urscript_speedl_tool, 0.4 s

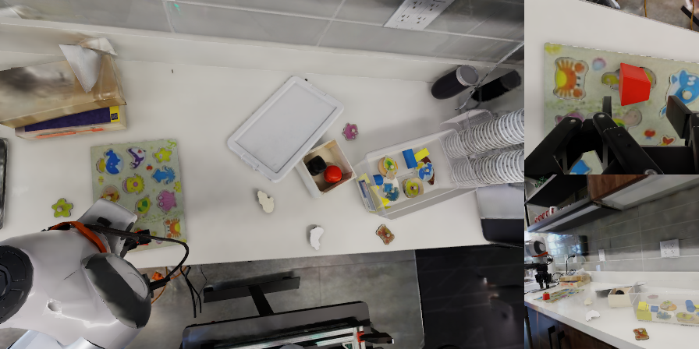R -206 608 -60, 1 100 0, -96 1 -27, 53. Camera 700, 16 97 17, 99 -17 0

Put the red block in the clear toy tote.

speedl(in_tool([0.000, -0.002, 0.061, 0.01, 0.00, 0.03]), a=5)
rq_move(100)
